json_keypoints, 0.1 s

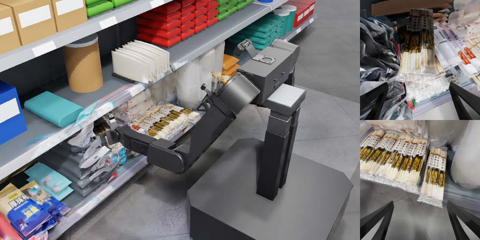R 582 -300 147, 75 19 -63, 25 -97 0, 86. L 720 272 213, 75 -27 -61, -34 -94 1, 99. Base. Camera -408 1289 1325, 48 -67 -56, -81 -58 0
{"right": {"points": [491.9, -323.7, 222.5, 568.7, -249.3, 146.7, 595.4, -351.5, 146.9]}, "left": {"points": [630.6, 305.3, 285.3, 700.0, 216.1, 213.2, 740.5, 328.5, 212.2]}, "base": [0.0, 0.0, 0.000]}

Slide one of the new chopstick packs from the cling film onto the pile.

{"right": {"points": [484.6, -302.0, 249.3, 553.8, -218.8, 175.0, 592.0, -318.1, 175.6]}, "left": {"points": [633.0, 306.4, 283.1, 702.0, 217.5, 210.4, 742.3, 329.8, 209.2]}}
